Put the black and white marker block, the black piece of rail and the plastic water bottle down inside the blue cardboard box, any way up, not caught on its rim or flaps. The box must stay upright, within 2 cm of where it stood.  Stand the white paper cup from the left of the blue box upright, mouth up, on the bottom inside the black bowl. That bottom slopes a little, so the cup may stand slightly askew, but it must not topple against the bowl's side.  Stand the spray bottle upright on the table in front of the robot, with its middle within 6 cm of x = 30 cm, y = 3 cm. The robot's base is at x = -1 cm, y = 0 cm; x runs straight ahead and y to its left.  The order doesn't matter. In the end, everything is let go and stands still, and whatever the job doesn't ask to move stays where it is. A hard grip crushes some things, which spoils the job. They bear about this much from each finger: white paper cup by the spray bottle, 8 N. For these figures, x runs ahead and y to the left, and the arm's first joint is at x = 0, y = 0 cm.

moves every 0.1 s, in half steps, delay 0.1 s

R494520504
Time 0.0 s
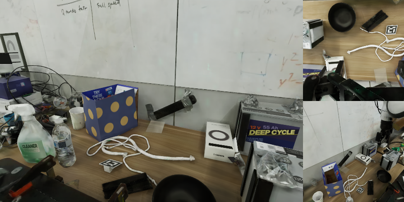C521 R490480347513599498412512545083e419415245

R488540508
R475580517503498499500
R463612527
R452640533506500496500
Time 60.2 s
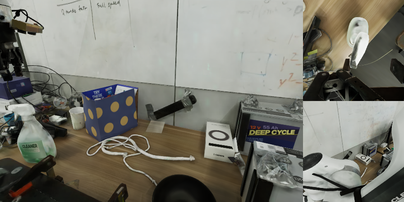C521 R379530387500600500523500403066e427410292

R497522503499508502500
R498544505500518500500
R497572507500530500500
R496594514503538499500
R495602515504538500500
R494602513504534500500
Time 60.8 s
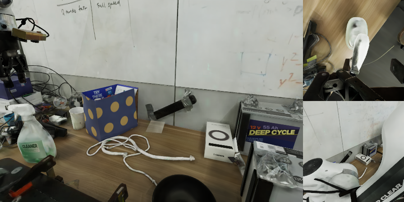C521 R379538387500600498511498401066e428412298

R493590510504526500500
R494576508506520501500
R492566507507512499500
R492560507509508500500
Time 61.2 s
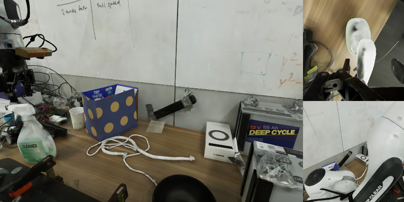C521 R379551388500600496500496400066e431416309

R493554506509506500500
R491550505508506501500
R492536503506504501500
R492522503506504501500
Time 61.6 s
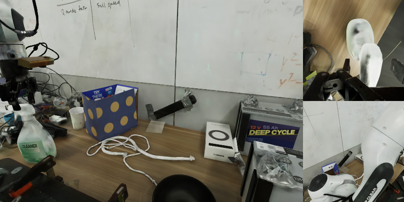C521 R379559388500600496498496400066e432419315

R493510506509504500500
R492502507509504500500
R492500507509502500500
R492500507509502500500
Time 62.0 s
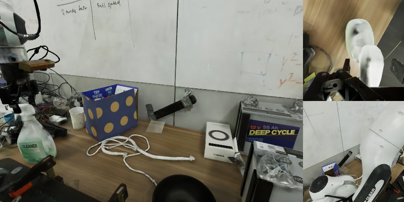C521 R379560388500600496498496400066e432420316

R494502504506502501500
hold
R502504496502502501460
R502502495500502500460
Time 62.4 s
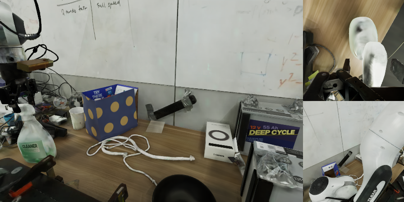C521 R378560389500600499497499400065e432420316

R503500497500500500460
R503498499500500500460
R503498499500500500460
R503498499500500500463
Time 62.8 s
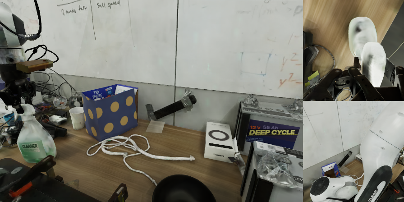C521 R378561389500600500496499400035e432420316

R503498499500500500469
R503498499500500500469
R503498499500500500470
hold
R503472499
R503448499
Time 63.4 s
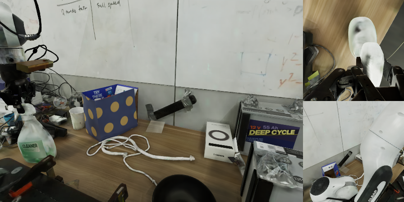C521 R378561389500600500496500400031e432420316

R505404498
R511366496
R538342480502498496490
R564334465502500495490
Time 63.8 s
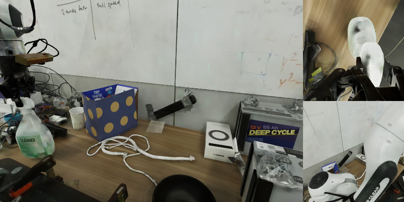C521 R379552390498600499494499400031e431417309

R609374439501504494490
R642414419501506494490
R666456406500508496490
R674480401502508496490
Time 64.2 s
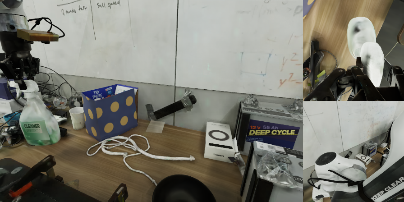C521 R393537384499600499489499401030e427410288

R670492401501508498490
R663494407503508499490
R656496413504508502490
R653498418505508502490
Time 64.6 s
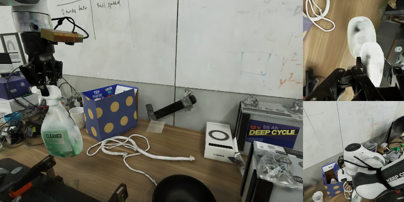C521 R420539369501600497482497402030e424409272

R651500423507508503490
R650502425507508503490
R638506433508508501490
R628508441508506501490
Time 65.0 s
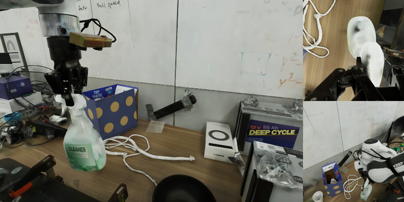C521 R445543356500600497474497403030e423409264

R603520457507502499490
R582530469505500498490
R550546486
R527562499502494501490
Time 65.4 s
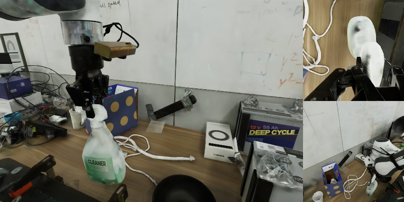C521 R460548347500600499469499405030e424409263

R513562510501492503490
R507556514501492503490
R507546519499494502490
R509538519499494502490
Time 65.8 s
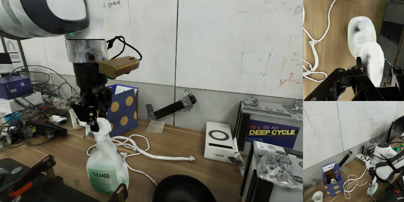C521 R461557346501600500469500405030e428408271

R509522519
R508510521
R506502520
R504502520
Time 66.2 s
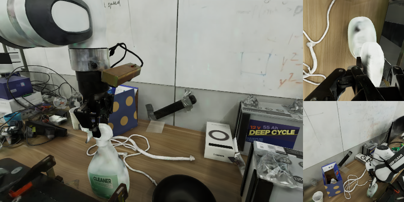C521 R462560346500600500469500405030e431408277

R504502520
R504502520
R503502517
R503502512
R501502507500498500540
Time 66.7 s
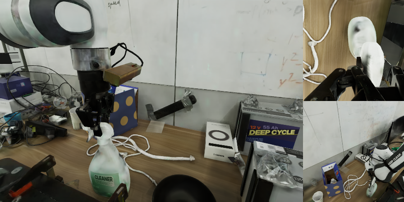C521 R463560347500600500471500404030e432408278

R499502502500498500540
R498502499500498500540
R497502497499500502532
R500500496500500500525
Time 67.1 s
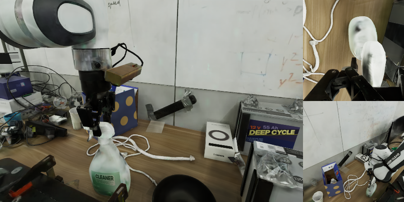C521 R463561349500600500472500404049e433408279

R502498496500500500517
R501498498500500500509
hold
hold
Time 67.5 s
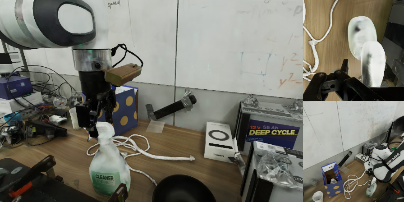C521 R463561348500600500472500404071e433408280

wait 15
R500498496
R500500496
R498500495
R498500495
R497500497
hold
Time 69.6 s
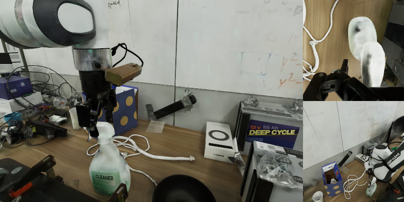C521 R463561348500600500472500404071e433408279

hold
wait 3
R498478499
R497454501
R498414504
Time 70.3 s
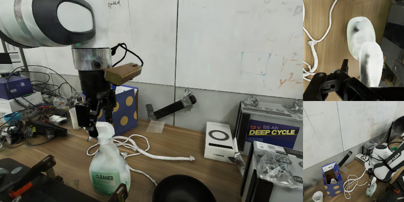C521 R463560347500600499472499404071e431408277

R498382510
R474386543505498494468
R447402573507498490468
R417448605507496485470
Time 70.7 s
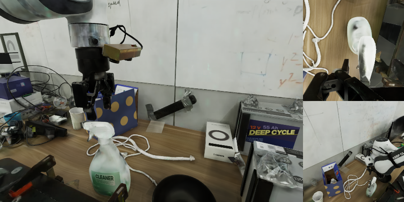C521 R462546349501600499473499404064e424409265

R397490627505498485479
R386518640503498484487
R387536653503498484500
R385550663504498486500
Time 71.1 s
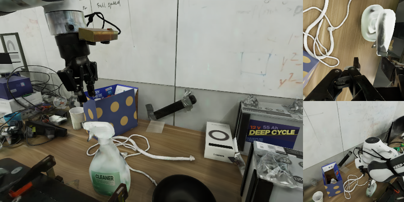C521 R449540363512599502478505403038e421410267

R384556669505500489500
R381564675506500492500
R376568677506500496500
R371574674505500498500
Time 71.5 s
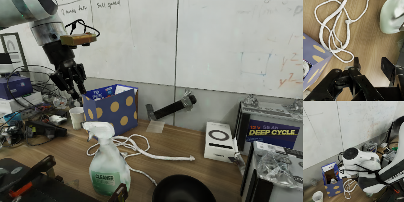C521 R435545383526596505483510402038e428410287

R370578672505502498500
R366584670504502495500
R366590665505502494500
R367596662504500491500
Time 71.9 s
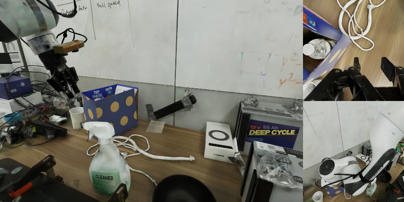C521 R420551404532594509488514402038e439418311

R373602660504500491500
R378604653505500489500
R383606651506500487500
R395600635505502489500
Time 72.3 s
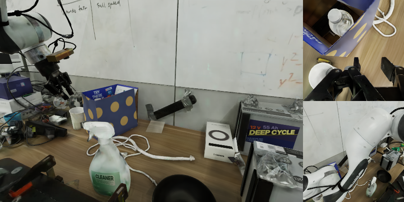C521 R404559423538592512493516402038e436433332

R406594620507502490500
R426580596505502494500
R443570577505502494500
R463554553
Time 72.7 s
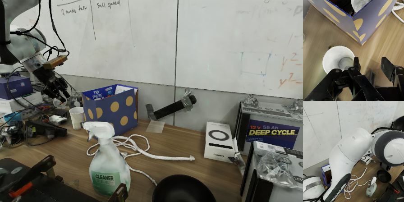C521 R392567438543589514496518402038e428449344

R475544537
R480538524
R485534518
R485532513
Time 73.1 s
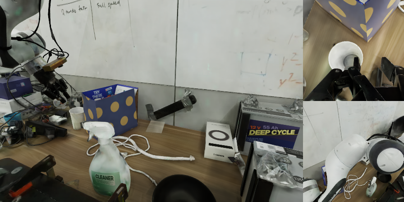C521 R390569442544589514494519402038e424455347

R484532510
R486530507
R489524504
R494512504
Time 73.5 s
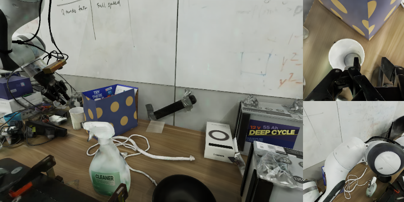C521 R389573443544588515496519402038e423458348

hold
R501496503
R503494499
R502496496
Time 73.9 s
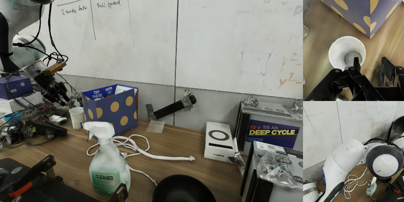C521 R388574444544588515496519402038e423459348

R502496495
R502498495
R502498495
R502498495
R502498495
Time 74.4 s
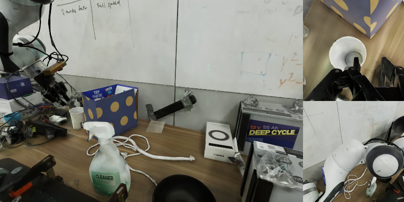C521 R388574444544588515495519402038e423459348

R502498495
R502498495
R502498495
R502496495
R502496496
R501496498
R503496499
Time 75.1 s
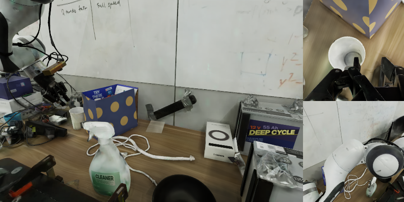C521 R388574443544588515495519402038e423459348

hold
hold
hold
hold
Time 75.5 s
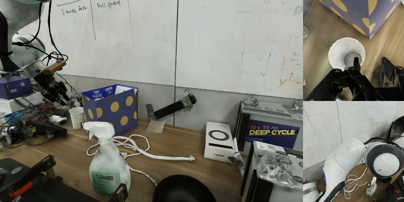C521 R389573443545588515495519402038e423459348

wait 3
R505520504
R512538508
R519554511502500501500
R519566517
R513568519
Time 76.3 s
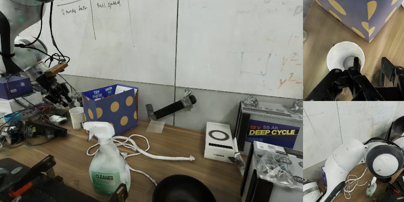C521 R392576443546588515495519402038e423459348

R509564519
R506556520
R505552524
R504550526
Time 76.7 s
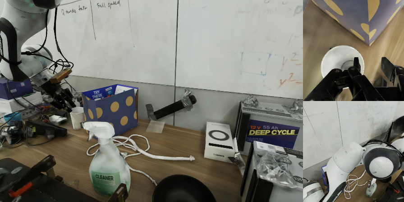C521 R395583443546587515495519402038e424463350

R503550528
R499540526
R493532525
R489524524
